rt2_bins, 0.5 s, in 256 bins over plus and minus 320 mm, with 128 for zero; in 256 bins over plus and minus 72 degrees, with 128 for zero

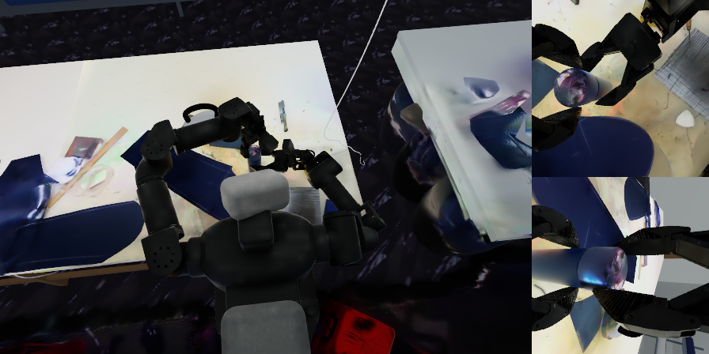R 478 -5 92, 31 89 -32, 95 -33 0, 60. L 476 -15 159, -1 1 -100, -55 84 1, 62. Camera -186 -15 1210, 46 -3 -89, -10 -99 -2

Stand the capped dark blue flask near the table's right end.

0 128 128 129 128 128 128 145 128 128 127 128 128 128 87
